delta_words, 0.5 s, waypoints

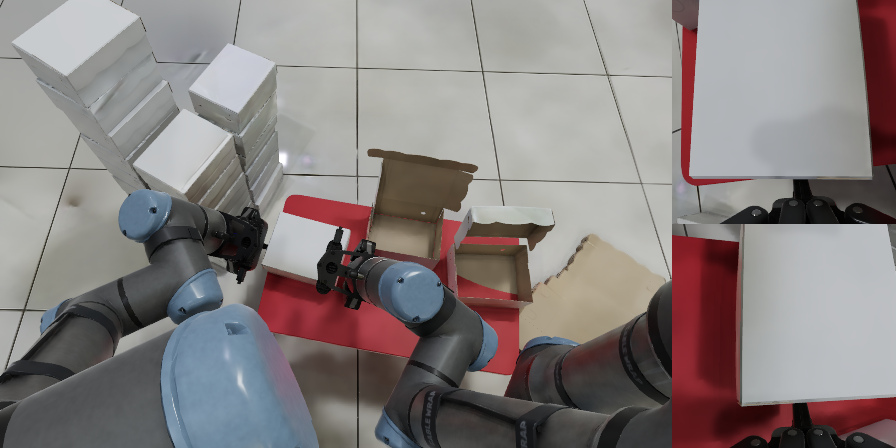R 42 845 306, -23 88 42, 26 -36 90, 1. L -126 847 357, 43 88 22, -27 35 -90, 0. Camera 886, 2 90 43, 100 -2 0

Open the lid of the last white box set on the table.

R left 9 up 20 near 18 tipaway 3 tipright 1 close 1 L left 1 up 19 near 22 tipaway 3 tipright 1 close 1
